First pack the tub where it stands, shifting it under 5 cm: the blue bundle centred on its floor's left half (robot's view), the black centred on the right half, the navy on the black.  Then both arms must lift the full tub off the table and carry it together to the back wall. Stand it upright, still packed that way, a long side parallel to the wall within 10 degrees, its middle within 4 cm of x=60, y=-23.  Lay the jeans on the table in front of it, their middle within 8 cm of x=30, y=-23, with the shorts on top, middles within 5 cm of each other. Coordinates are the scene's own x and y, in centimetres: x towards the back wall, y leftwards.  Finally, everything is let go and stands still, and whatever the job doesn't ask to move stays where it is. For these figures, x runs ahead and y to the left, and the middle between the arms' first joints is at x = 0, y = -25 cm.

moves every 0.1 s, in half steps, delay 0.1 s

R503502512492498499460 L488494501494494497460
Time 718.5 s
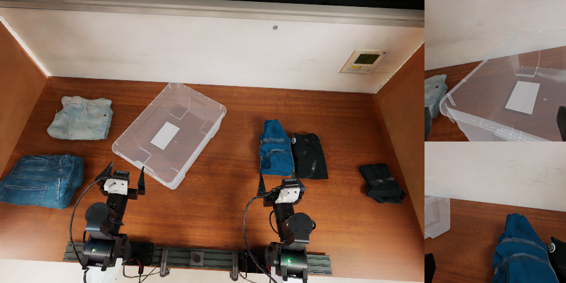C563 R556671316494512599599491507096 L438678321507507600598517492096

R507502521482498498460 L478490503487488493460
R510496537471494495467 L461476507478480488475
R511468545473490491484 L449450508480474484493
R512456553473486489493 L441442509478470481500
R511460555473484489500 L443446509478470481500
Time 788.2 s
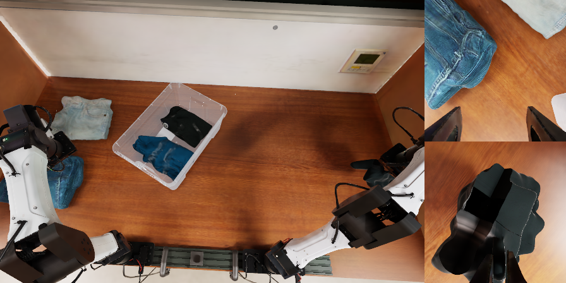C563 R646671317516598512557501418009 L391669326470591530573501568050

hold
hold
hold
hold
hold
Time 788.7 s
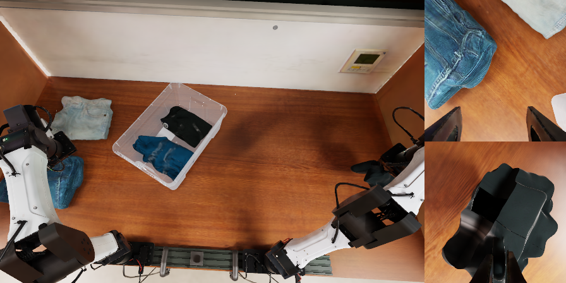C563 R646671317516598513557501418009 L391669326470591530573501568050

hold
hold
hold
hold
hold
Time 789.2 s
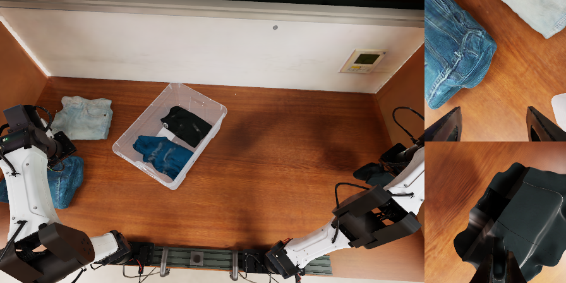C563 R646671317517598513557501418009 L391669326470591530573501568050

hold
hold
hold
hold
hold
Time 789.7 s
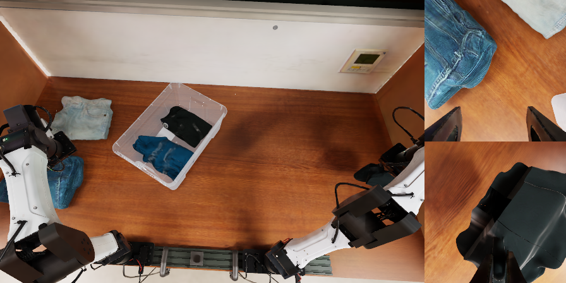C563 R646671317516598513557501418009 L391669326470591530573501568050

hold
hold
hold
hold
hold
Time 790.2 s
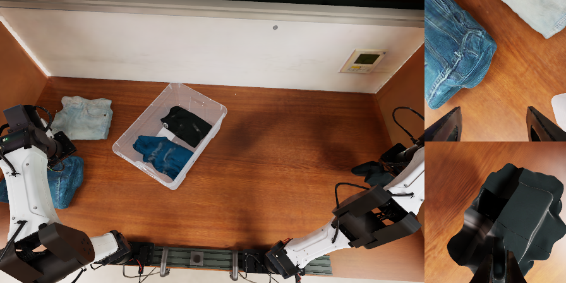C563 R646671317516598513557501418009 L391669326470591530573501568050

hold
hold
hold
hold
hold
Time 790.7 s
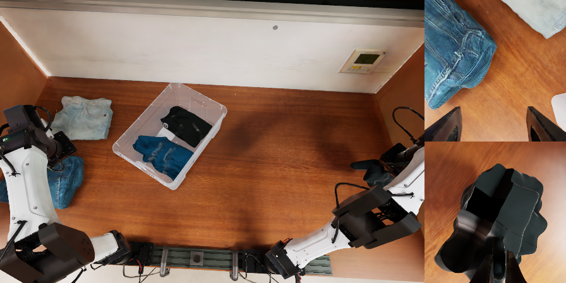C563 R646671317516598513557501418009 L391669326470591530573501568050

hold
hold
hold
hold
hold
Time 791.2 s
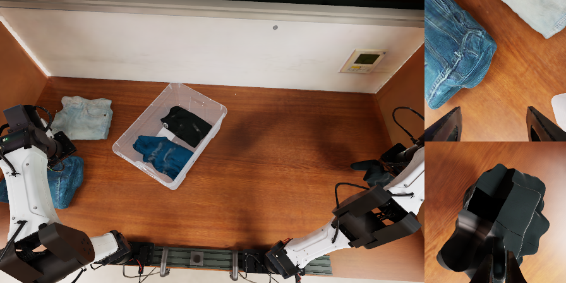C563 R646671317516598513557501418009 L391669326470591530573501568050

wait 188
R473496509504496500493
R446490521506490501493
R420484526508486501493
R411468531514486500493
R409460531516488498493
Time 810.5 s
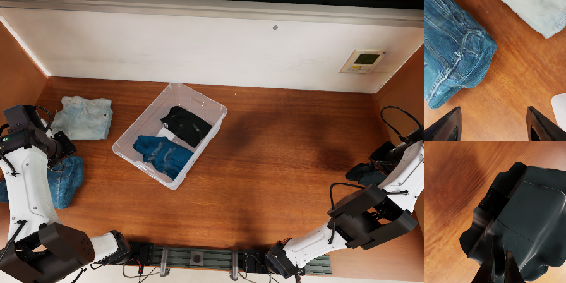C563 R637671321514598514563502422007 L391669326470591530573501568050

R432470522514492500493
R432476520512492503493
R428480521512492503493
R414478524512490503493
R434476520512492501493
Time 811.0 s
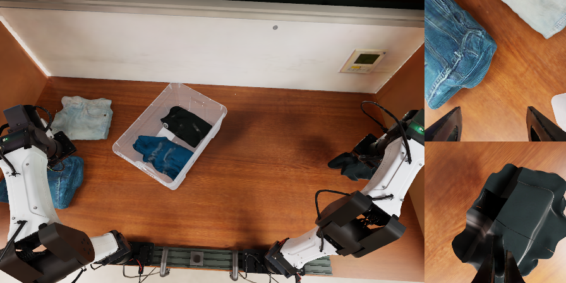C563 R623668326512597521570507428007 L391669326470591530573501568050

R434476518514494502493
R428480521512492503493
R410480525513488505493
R432478518512492503493
R435478516512494503493
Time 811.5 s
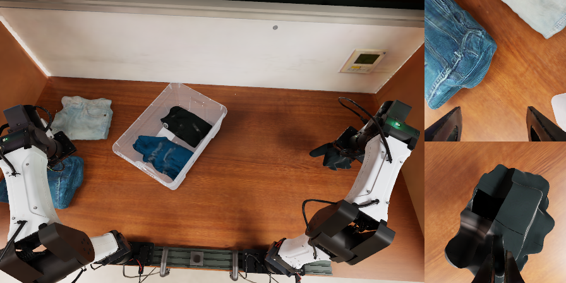C563 R608664332509596528575511435007 L391669326470591530573501568050

R430480519512494503493
R414480524513490505493
R433482516510494503493
R435482514511494505493
R431482516510492503493
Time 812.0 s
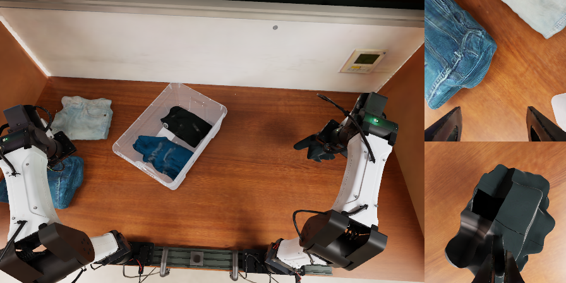C563 R597662337507594533579515441007 L391669326470591530573501568050

R418480520513490505493
R437482514510494503493
R437482512510494503493
R431482516510494503493
R420480520512490503493
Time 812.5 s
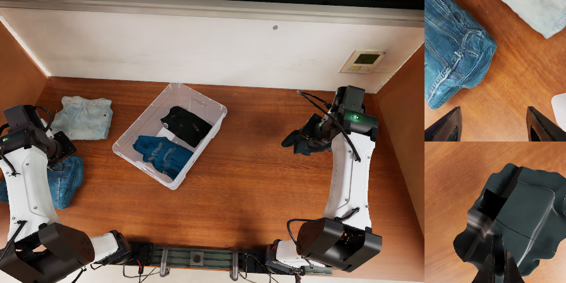C563 R581659343502592538584519450007 L391669326470591530573501568050

R443482511510494503493
R445482511510496503493
R437482514510494503493
R422478519512492503493
R445480513510496501493
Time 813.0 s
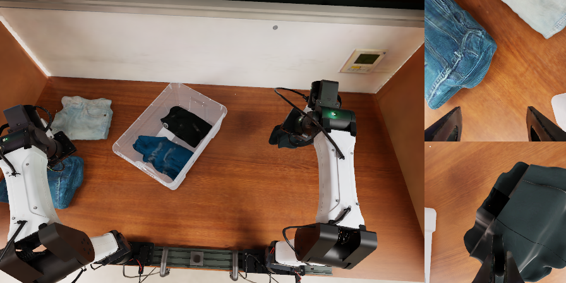C563 R565657348496590543588524459007 L391669326470591530573501568050

R447480514512496501493
R444478521512496501494
R428476525514492500494
R450480518510496499494
R451480524512498499494
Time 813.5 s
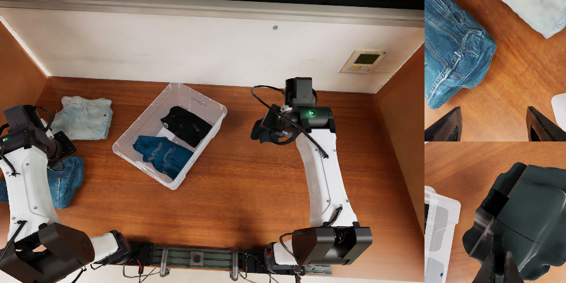C563 R552656351491588547591527467006 L391669326470591530573501568050

R443482531512496501494
R428484535512492501494
R449488526510496501494
R449488528510496499494
R443486531512496499494
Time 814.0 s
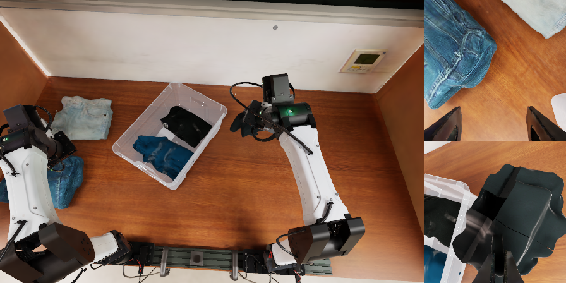C563 R538654356486585551593530476006 L391669326470591530573501568050

R428486535512492501494
R449488526510496501494
R449488526510496501494
R439486531512496501494
R424486535514492500494
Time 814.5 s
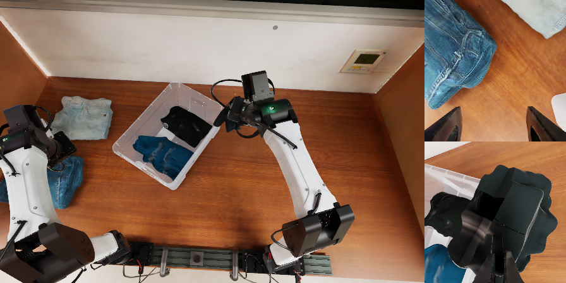C563 R524653361481582554594532486006 L391669326470591530573501568050

R447492527510496499494
R449492526510496499494
R441488531512496501494
R424486535514492502494
R445490525510494501494
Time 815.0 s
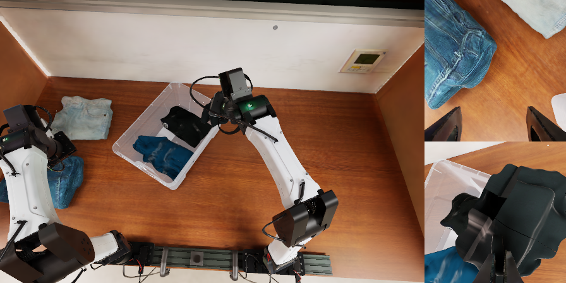C563 R511653365476579557594533494006 L391669326470591530573501568050

R447492525510496501494
R441488531512494501494
R424486535514492502494
R443490527510494501494
R443492525510494501494
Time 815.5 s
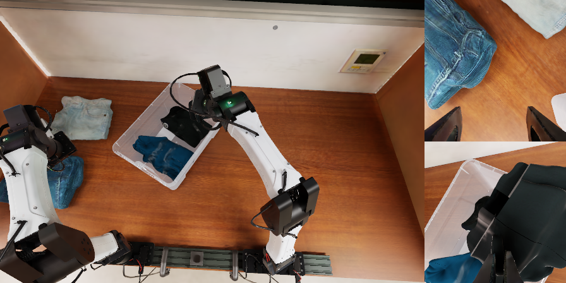C563 R495654370470576558594534504006 L391669326470591530573501568050

R437488530512494501494
R421488532514490500500
R440502523510492499500
R443514525508492497500
R439516529508492497500
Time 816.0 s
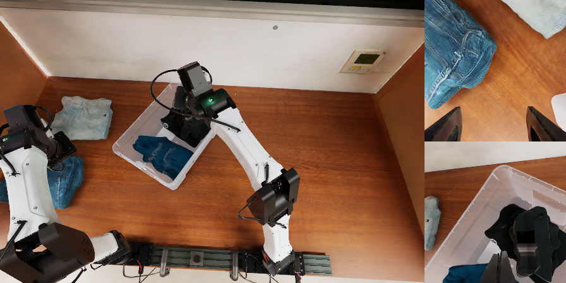C563 R482652374464571560593536512000 L391669326470591530573501568050

R425516533510490497500
R442518523505492495500
R458540521501494494500
R466558522499496492500
R463574525497496490500
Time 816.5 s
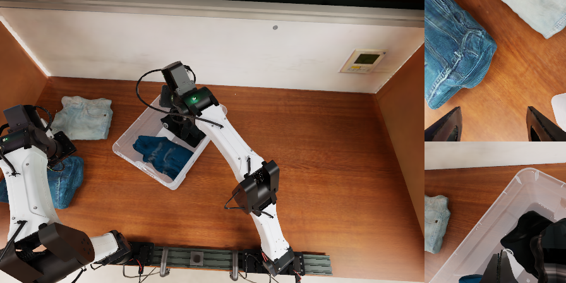C563 R470657379461570560592535519000 L391669326470591530573501568050

R470560518497498492500
R480566515495498493500
R488566516495500493500
R490564517495502493500
R494584517491502489500
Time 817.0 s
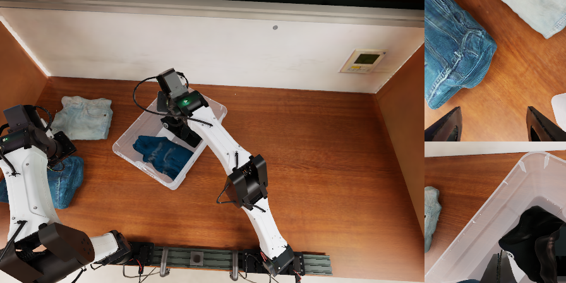C563 R465670381463574556593532519000 L391669326470591530573501568050

R496590519491502489500
R500566514495502491500
R513556507491502489500
R526550501488502487500
R541546491486502484500
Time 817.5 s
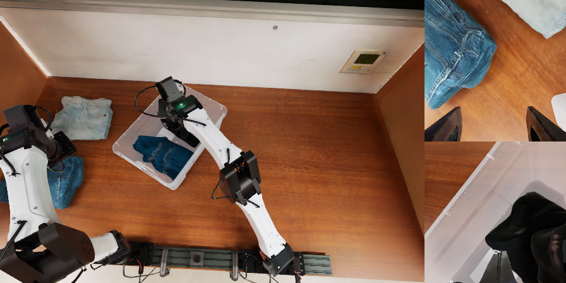C563 R465683381467580550595528516000 L391669326470591530573501568050

R550542484482500482500
R562544478479500478500
R564538480480502480500
R547524488486502486500
R539522489488500487500
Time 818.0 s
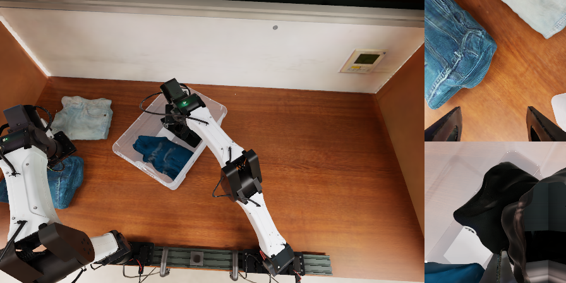C563 R474689376477589538597519513000 L391669326470591530573501568050

R535520490489500489500
R535520492489500489500
R530518496493500493500
R521518506495502495500
R515524506496502497500
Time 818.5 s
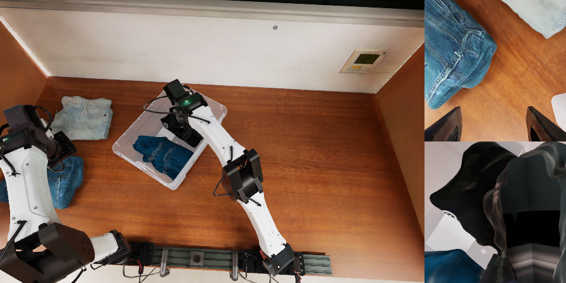C563 R478691374481592533598515513000 L391669326470591530573501568050

R511528507
R509532509
R507538511495502495500
R509538509495502495500
R509534507495502495500
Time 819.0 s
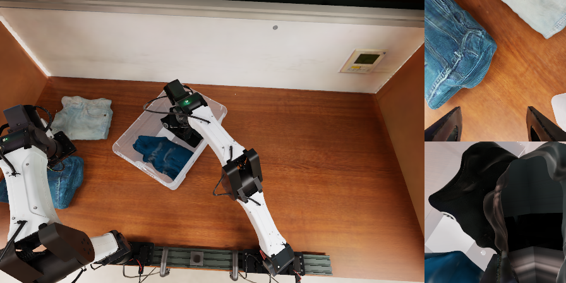C563 R477692374482593533598515513000 L391669326470591530573501568050

R511528505496502497500
R511524505
R511524505
R511524505
R511522505
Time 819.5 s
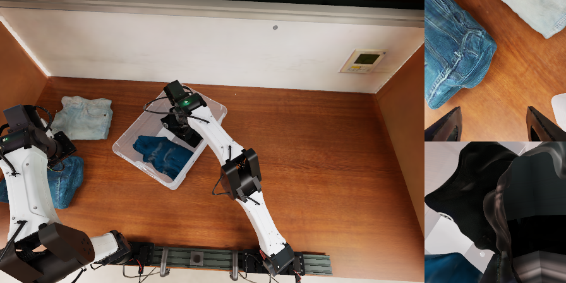C563 R477694374482593532598515512000 L391669326470591530573501568050

R511518505
R510512503
R506506501
R502506500
R500506498
